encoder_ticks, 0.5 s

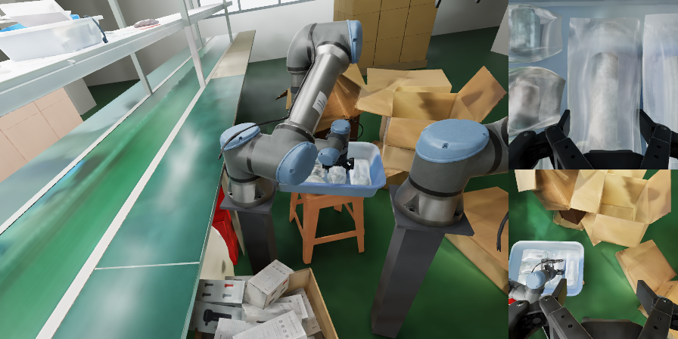R joints -72 -53 -112 -76 82 15, 371 -306 435, 50 2 -87, 1 -100 -1, 87. L joints -109 -151 -119 16 95 -20, 467 -27 -245, 27 0 -96, 2 -100 0, 81. Camera -568 -6 543, 75 30 -58, 27 -95 -14
1232,1446,775,1179,2983,2215,87,812,325,691,2226,3133,1820,81

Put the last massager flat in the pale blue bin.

1232,1446,775,1179,2983,2215,87,812,294,707,2241,3133,1820,88
